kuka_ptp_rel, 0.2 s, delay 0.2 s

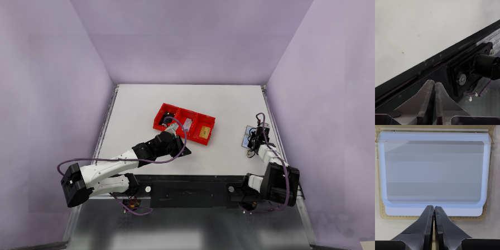R joints -15 68 26 -11 5 6, 253 -380 39, 56 -23 -79, -38 -93 0, 0. L joints -56 61 40 -13 3 -61, 152 6 182, 42 -72 -55, -15 -65 74, 0. Camera -169 13 969, 52 0 -86, 0 -100 0

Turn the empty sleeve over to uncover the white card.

R: PTP_REL {A1 -0.25, A2 1.51, A3 0.73, A4 0.12, A5 -0.19, A6 -0.17}
